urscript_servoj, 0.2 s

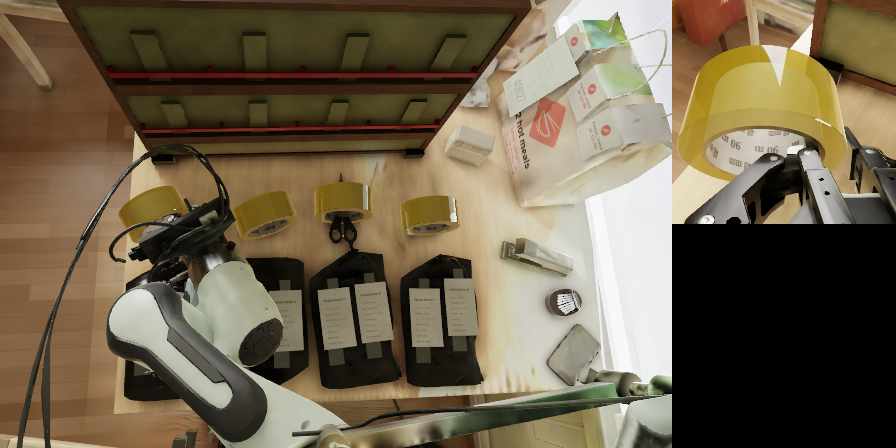R joints 37 84 51 -112 -11 196 103, 692 90 53, 62 53 -58, 65 -76 0, 23. Camera 469 -108 899, 28 -9 -96, 14 -98 13
servoj([0.6414, 1.4705, 0.8963, -1.9610, -0.1840, 3.4143, 1.8006])
rq_move(190)

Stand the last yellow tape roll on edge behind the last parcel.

servoj([0.6441, 1.4722, 0.8969, -1.9573, -0.1832, 3.4138, 1.8004])
rq_move(106)
